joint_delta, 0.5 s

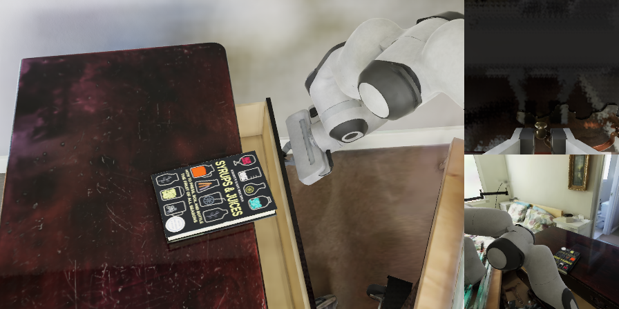R joints -31 90 -10 -76 108 123 -114, 497 -296 -232, 70 39 -60, 49 -87 0, 13. Camera 292 556 978, 22 -54 -81, -93 -38 0

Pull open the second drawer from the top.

R433485484454457462463487
